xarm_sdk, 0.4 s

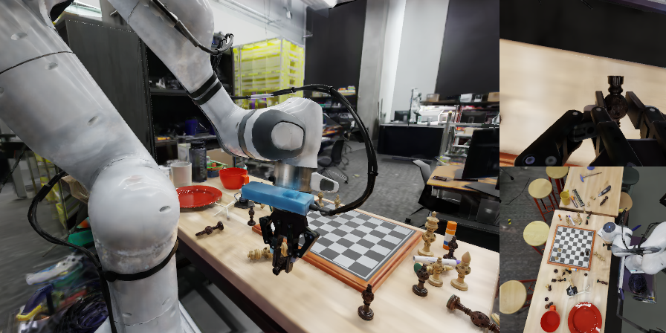R 254 -94 64, -20 -4 -98, -17 99 -1, 25. Camera -97 -389 391, 64 73 -24, 75 -66 0
arm.set_servo_cartesian([254.1, -93.7, 63.6, -179.4, -11.6, -170.3])
arm.set_gripper_position(256)

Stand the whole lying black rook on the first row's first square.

arm.set_servo_cartesian([256.3, -91.8, 64.5, -180.1, -11.9, -170.7])
arm.set_gripper_position(2)
